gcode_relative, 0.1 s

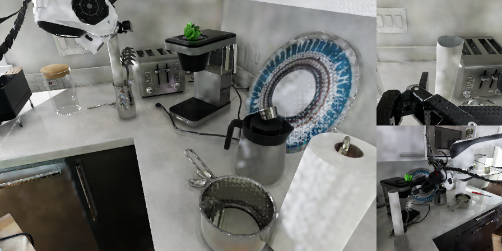R 630 218 381, 59 74 -32, 79 -62 3, 88. Camera 135 -562 539, 64 56 -53, 65 -76 -2

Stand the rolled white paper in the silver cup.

G4 P0
